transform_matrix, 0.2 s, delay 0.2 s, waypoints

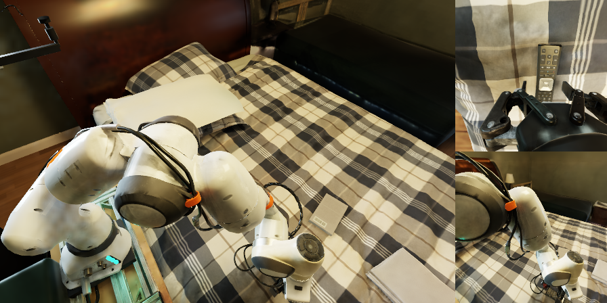R 456 -404 85, -1 0 -100, 100 4 -1, 76. Camera 185 -454 997, 36 56 -75, 84 -55 0
matrix: -0.043 0.999 -0.013 0.456 0.999 0.043 0.002 -0.404 0.002 -0.013 -1.000 0.085; gripper: 0.076

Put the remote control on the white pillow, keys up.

matrix: -0.023 1.000 -0.007 0.464 1.000 0.023 0.001 -0.409 0.001 -0.007 -1.000 0.054; gripper: 0.032
